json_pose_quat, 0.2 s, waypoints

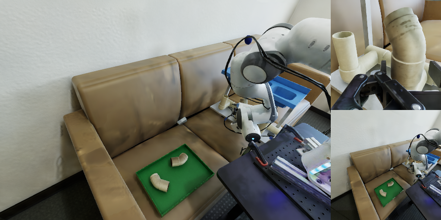R 486 -255 147, 69 -69 -22, -71 -70 -2, 67. Camera 29 642 820, 64 -40 -66, -47 -88 7
{"arm": {"position": [0.486, -0.255, 0.147], "rotation": [0.234, 0.717, -0.309, 0.579], "gripper": 0.067}}

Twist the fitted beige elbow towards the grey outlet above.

{"arm": {"position": [0.491, -0.256, 0.151], "rotation": [0.215, 0.724, -0.284, 0.590], "gripper": 0.066}}
